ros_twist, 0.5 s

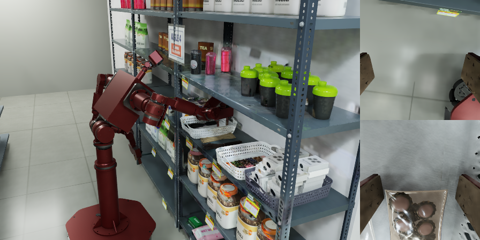R 778 -202 23, 11 10 -99, 99 -12 10, 62. L 382 405 -417, 23 0 -97, 1 -100 0, 74. Base. Head -30 56. Camera -484 -1848 814, 46 82 -34, 87 -49 0

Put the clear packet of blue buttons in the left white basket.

right_twist: {linear: {x: -0.001, y: -0.004, z: 0.026}, angular: {x: 0.33, y: -0.01, z: 0.02}}
right_gripper: {position: 0.060}
left_twist: {linear: {x: -0.001, y: 0.001, z: 0.000}, angular: {x: 0.00, y: 0.00, z: 0.00}}
left_gripper: {position: 0.074}
cmd_vel: {linear: {x: 0.000, y: 0.000}, angular: {z: 0.000}}
head: {pan: 0.00, tilt: 0.00}
